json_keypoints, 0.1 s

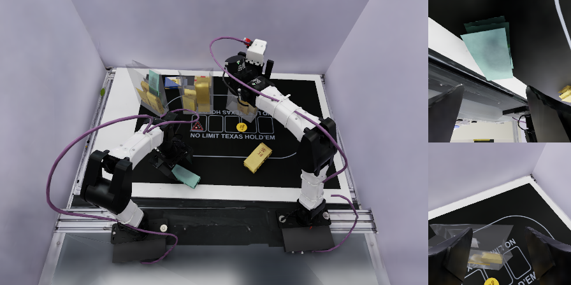R 495 -170 289, 79 -58 -20, -57 -81 12, 74. L 207 144 82, -9 -12 -99, 72 -70 2, 86. Camera -147 67 933, 48 -6 -88, -8 -100 2
{"right": {"points": [400.5, -100.7, 312.9, 522.0, -132.0, 283.0, 468.4, -208.7, 294.2]}, "left": {"points": [217.7, 158.7, 200.5, 244.7, 107.7, 82.7, 168.8, 181.2, 80.9]}}

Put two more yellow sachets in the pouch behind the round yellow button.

{"right": {"points": [344.4, -117.7, 346.5, 466.1, -123.8, 298.2, 429.7, -216.5, 334.1]}, "left": {"points": [217.6, 158.7, 200.4, 244.5, 107.7, 82.6, 168.5, 181.4, 80.9]}}
